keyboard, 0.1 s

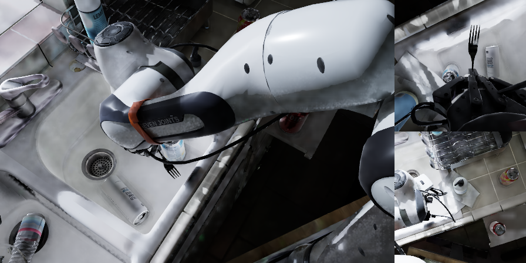R -101 726 373, 9 99 -10, -83 2 -56, 5. Camera 754, 0 87 50, 100 0 0

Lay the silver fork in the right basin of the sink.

> a8 f23 q1 x5
